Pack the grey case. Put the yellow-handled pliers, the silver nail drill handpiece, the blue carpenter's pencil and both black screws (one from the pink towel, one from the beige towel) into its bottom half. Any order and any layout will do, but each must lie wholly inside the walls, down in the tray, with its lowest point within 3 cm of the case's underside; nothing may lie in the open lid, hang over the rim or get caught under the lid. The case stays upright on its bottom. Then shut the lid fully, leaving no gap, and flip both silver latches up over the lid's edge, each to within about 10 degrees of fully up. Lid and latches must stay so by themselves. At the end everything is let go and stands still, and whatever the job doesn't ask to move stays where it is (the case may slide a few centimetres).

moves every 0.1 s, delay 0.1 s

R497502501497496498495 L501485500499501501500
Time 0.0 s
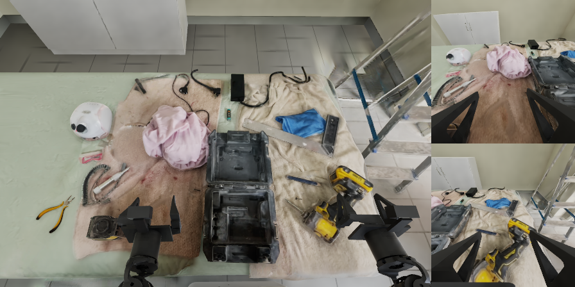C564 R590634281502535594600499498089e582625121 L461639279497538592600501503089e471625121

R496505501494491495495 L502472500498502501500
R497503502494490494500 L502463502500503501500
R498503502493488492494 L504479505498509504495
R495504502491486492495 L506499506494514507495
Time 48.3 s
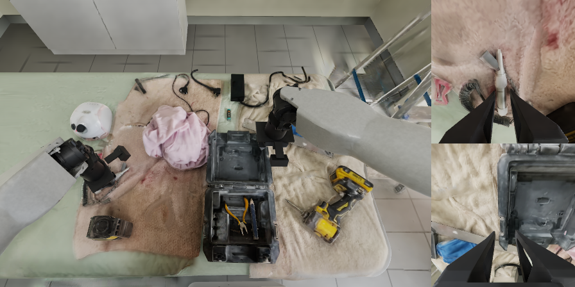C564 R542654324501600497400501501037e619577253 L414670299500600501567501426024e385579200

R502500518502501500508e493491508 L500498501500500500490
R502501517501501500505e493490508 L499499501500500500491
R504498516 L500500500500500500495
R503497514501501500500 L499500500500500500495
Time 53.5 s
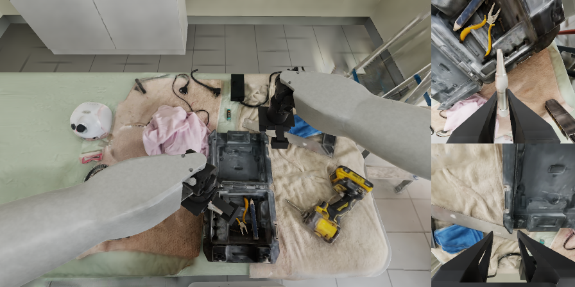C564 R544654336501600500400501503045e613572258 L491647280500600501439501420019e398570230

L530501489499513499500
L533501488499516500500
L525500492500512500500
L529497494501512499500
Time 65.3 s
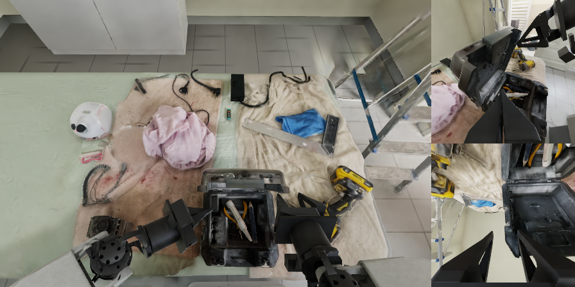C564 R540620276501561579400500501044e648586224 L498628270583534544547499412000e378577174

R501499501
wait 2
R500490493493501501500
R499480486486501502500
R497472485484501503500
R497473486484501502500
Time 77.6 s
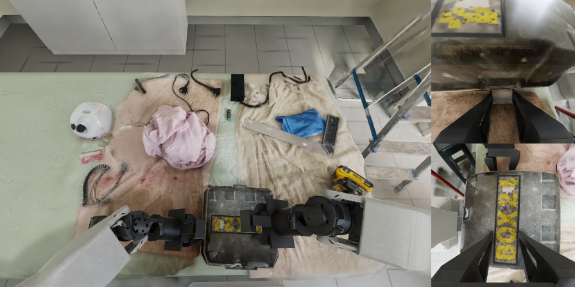C564 R523648262452588500499499600045e651577229 L489669261564577499496503400034e388592182

R518527495499502493500 L495497499500500519500
R518527495499502493500 L495495501501500519500
R518527495499503493500 L495493501501500519500
R517527495499503493500 L495490501500500518500
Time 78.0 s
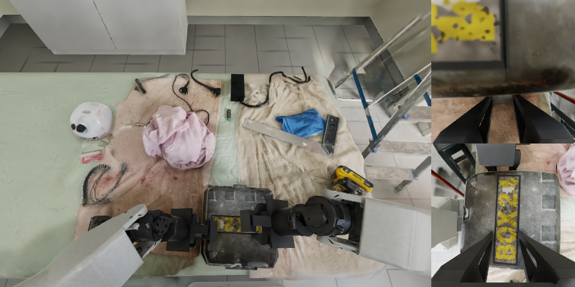C564 R523648262452588500499499600045e651577229 L487669261540592501495503400034e389592188

R517527495499502493500 L495488501500500516500
R518527495499502493500 L497485500500500510500
R518527495499503493500 L499483499499500506500
R518527495499503493500 L500482498
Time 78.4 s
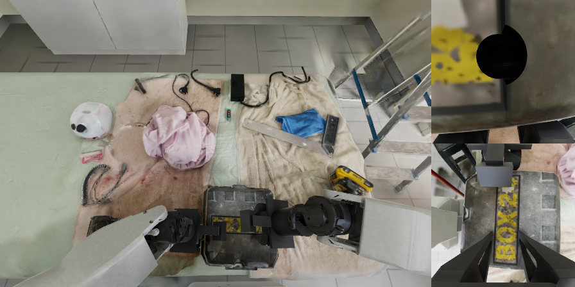C564 R523648262452588500499499600045e651577229 L485667260520598502496503400034e391591193

R518527496499503493500 L502480500e499499500
R518527496499503493500 L504482501e500501498
R518527496499503493500 L506485500
R518527495499503493500 L504489500
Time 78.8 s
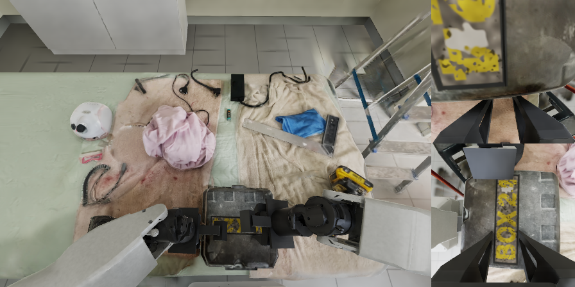C564 R523648262452587500499499600045e651577229 L485662260518598501496502400034e390591194

R518527496499502493500 L504489501
R518527496499503493500 L503491501
R518527495499503493500 L503491500
R518527495499502493500 L503492501500501499514
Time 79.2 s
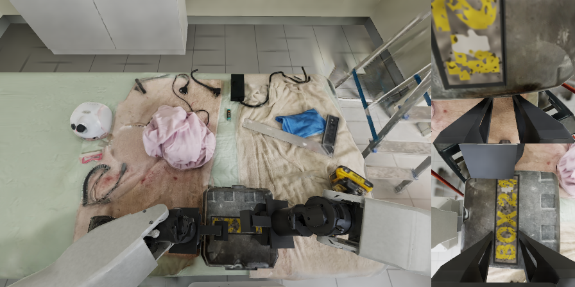C564 R523648262452587500499499600045e651577229 L485661260518598501496502400034e390591194

R518527496499503493500 L503492501500501499514e501502498
R518527496499503493500 L501496501500500499509e501503497
R518527495499502493500
R518527495499502493500 L499502497
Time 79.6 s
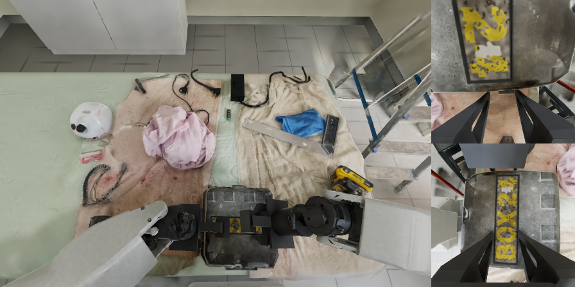C564 R523648262452587500499499600045e651577229 L486658261519598502496503400047e391591194

R518527496499503493500
R518527496499503493500 L491502501499500492500
R518527495499502493500 L483505502499500484500
R518527495499502493500 L478516498498499482500
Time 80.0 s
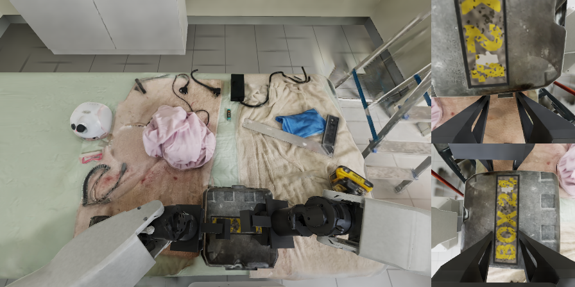C564 R523648262452587500499499600045e651577229 L488656262529596502494504400047e390591192

R518527496499503493500 L478524494497499484500
R518527496499503493500 L489524492497500483462
R518527495499502493500 L497521494498500482462
R518527495499502493500 L505513497498500488477
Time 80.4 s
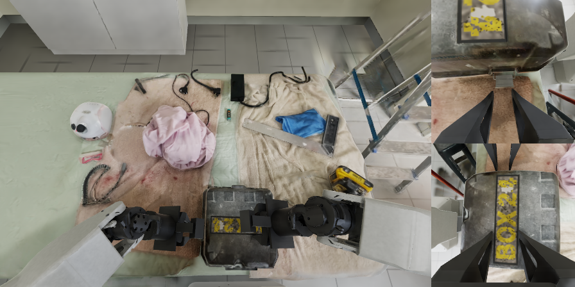C564 R523648262452587500499499600045e651577229 L482663261553585500494503400023e385588182

R518527496499503493500 L510506499499499494500
R518527496499503493500 L512492501500500497500
R518527495499502493500 L508484500
R518527495499502493500 L508480500
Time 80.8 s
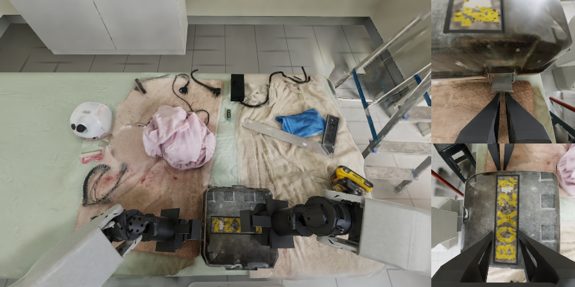C564 R523648262452587500499499600045e651577229 L484665260559581499496502400009e386590180

R518527496499503493500 L509481500
R518527495499503493500 L510487500
R518527496499502493500 L509492501
R518527495499502493500 L509494501
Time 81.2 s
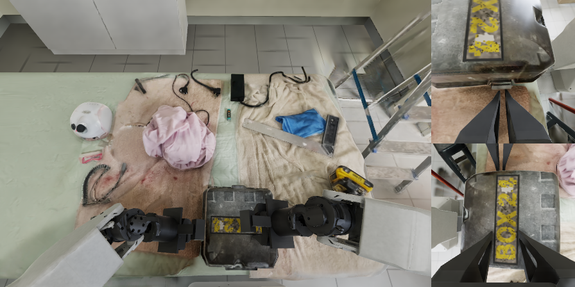C564 R523648262452587500499499600045e651577229 L487660260560580499495502400009e386589180

R518527495499503493500 L507495502
R518527496499503493500 L507495501e504506498
R518527495499503493500 L509495501e505507498
R518527495499503493500 L511495500
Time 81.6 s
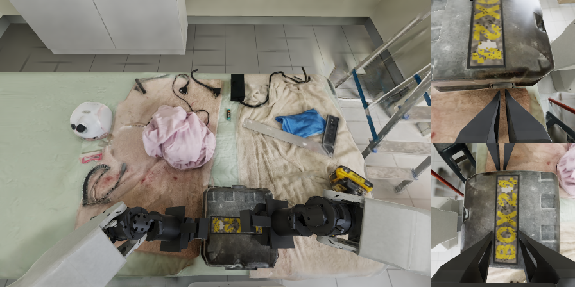C564 R523648262452587500499499600045e651577229 L488659260559581499495502400009e387591181

R518527495499502493500 L510496499
R518527495499502493500 L510496500
R518527495499503493500 L510496499
R518527495499503493500 L510497499
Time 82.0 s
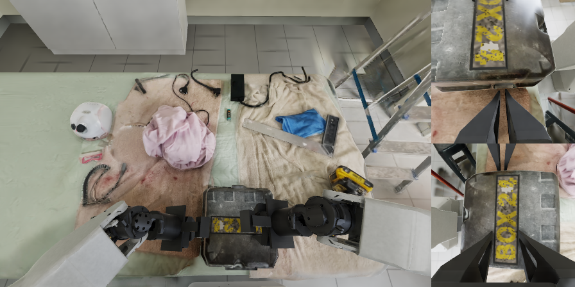C564 R523648262452587500499499600045e651577229 L488659261558581499496502400009e387591181

R518527495499502493500 L510497498
R518527496499502493500 L509497498
R518527495499503493500 L510497499
R518527495499503493500 L510496499
R518527495499502493500 L510496499
R518527495499502493500 L510497498
R506508496499503493500 L499480499501500503537
R494489496499503493500 L488463499501500510536
R508479494499501497500 L504451498501502513523
R520469494500499504500 L518452505503500515500
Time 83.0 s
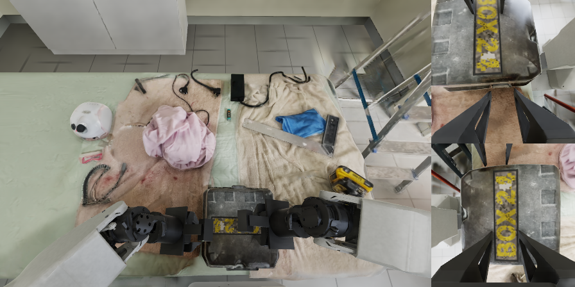C564 R524647261458591501502500600045e651577229 L488650258551586498495500400043e386589183

R537479498501501506500 L536469507503500508500
R543495502501502506500 L545485504
R541504497500501507500 L543496504
R525505495499501504500 L524499503
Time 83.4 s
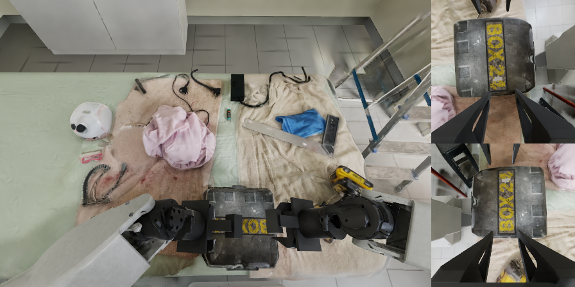C564 R536639261450586502502499600045e661570221 L500641260541591500495503400045e391592193

R522510495499501506500 L518502504
R522515494500499510500 L517506506
R529520493500500510500e518500464 L519508505
R528532497499502508500e511507469 L515508501e516516501
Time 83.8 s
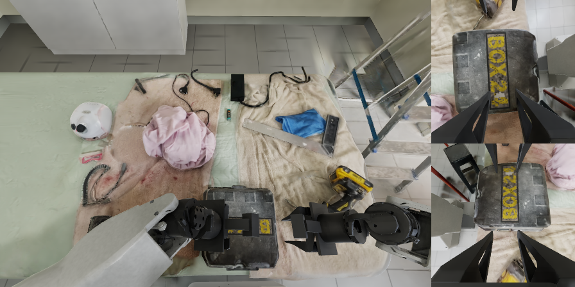C564 R544642259440580501500499600045e669567211 L508643261541591500495502400045e397597197

R513538495499501510500 L505508502e510511496
R505539492498500509500 L499510502
R496536493498500506500 L497512499
R489532498500500503500 L497509500
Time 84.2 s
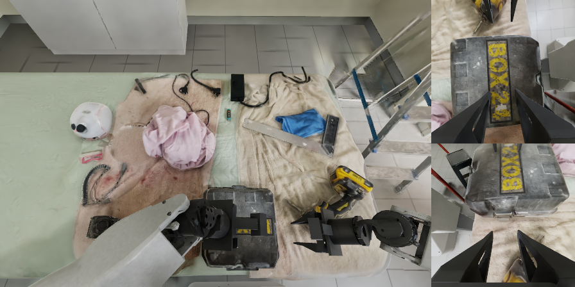C564 R552656258431573502503500600045e671570203 L511645261542591500495503400045e401601197

R487519499 L498506501
R491507497e494513498 L498506501
R495500498e498508496 L497508501
R499503495 L497510501e504507493
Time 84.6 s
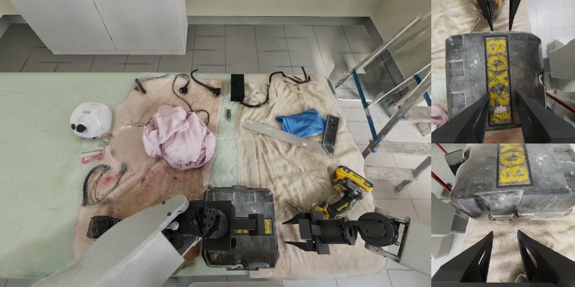C564 R548662260430571503502499600045e668575204 L510647261542591500495503400045e401602196

R499504493 L496513501e505508492
R499501498 L493518499
R499501498 L492521498
R499501498 L489523498
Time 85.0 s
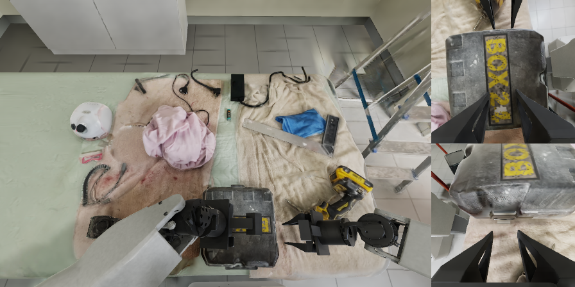C564 R548662259430571502502499600045e668576203 L510648262543590501494504400046e401603194

L486525499499498503500
L486526498499498504500
L486527498499498504500
L484529499499498504500
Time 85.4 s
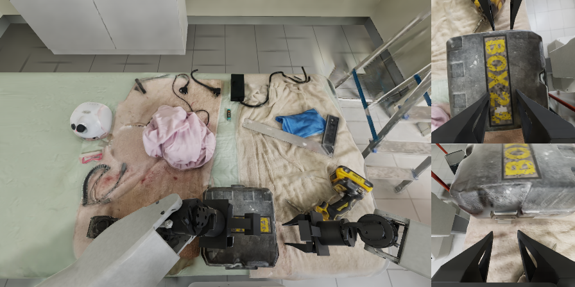C564 R548663259430571502502499600045e668576203 L510648262546589500492504400046e401603193

L481531499499497505500e500504487
L480532499499497506500e500505486
L480532498499497506500
L481532498499497507500
